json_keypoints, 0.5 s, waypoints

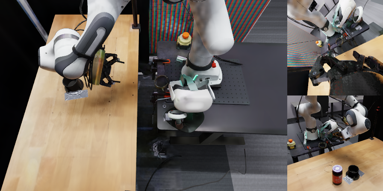R 376 118 180, -75 -27 -60, 18 79 -58, 88. Camera 237 600 904, 3 -45 -89, -100 -6 -1
{"arm": {"points": [466.2, 151.1, 252.1, 366.2, 75.5, 211.8, 385.6, 161.3, 148.4]}}

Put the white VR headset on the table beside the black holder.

{"arm": {"points": [321.2, 235.9, 175.9, 200.6, 194.0, 207.9, 204.6, 253.5, 117.4]}}
